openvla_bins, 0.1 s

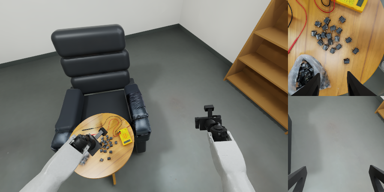R 359 131 843, 11 -22 97, 99 -10 -13, 89. L -276 290 837, 8 36 93, 74 60 -30, 38. Base. Camera 1022, 0 -63 -78

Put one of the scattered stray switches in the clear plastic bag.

128 128 128 128 128 128 253 127 130 128 126 128 129 107 128 128 128
